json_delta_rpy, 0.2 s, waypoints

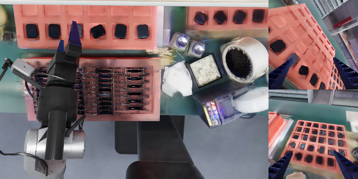R 446 -323 255, 80 20 -57, 24 -97 -1, 103. L 387 271 233, 88 5 -48, 43 -56 71, 103. Camera 368 92 788, -22 0 -97, 1 -100 0

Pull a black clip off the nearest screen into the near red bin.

{"left": {"position": {"x": 1.9, "y": -3.5, "z": 3.4}, "rotation": {"roll": -1.7, "pitch": -0.6, "yaw": 1.5}}}
